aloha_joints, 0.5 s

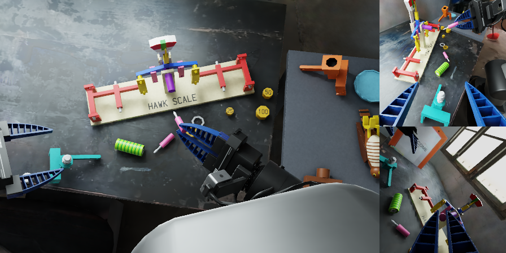R joints 12 -34 37 -111 -11 -12 -136, 332 -32 143, 75 66 -7, 49 -48 73, 11. L joints -33 74 -53 -73 -25 -66 19, 348 227 145, 8 -89 -45, -98 -15 12, 81. Camera 126 7 869, 28 -7 -96, -23 -97 0
[-0.570, 1.292, -0.920, -1.276, -0.441, -1.156, 0.334, 0.80, 0.211, -0.594, 0.641, -1.942, -0.190, -0.207, -2.367, 0.11]

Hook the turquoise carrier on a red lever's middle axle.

[-0.732, 1.361, -1.019, -1.373, -0.696, -1.091, 0.233, 0.80, 0.211, -0.594, 0.641, -1.942, -0.190, -0.207, -2.367, 0.00]
